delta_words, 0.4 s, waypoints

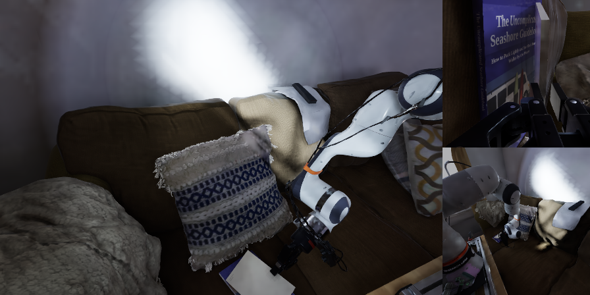R 227 770 433, -70 46 -55, -40 -88 -23, 16. Camera 994, 4 56 83, 100 -7 0

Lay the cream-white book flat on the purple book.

R right 17 down 29 away 11 tipaway 0 open 10
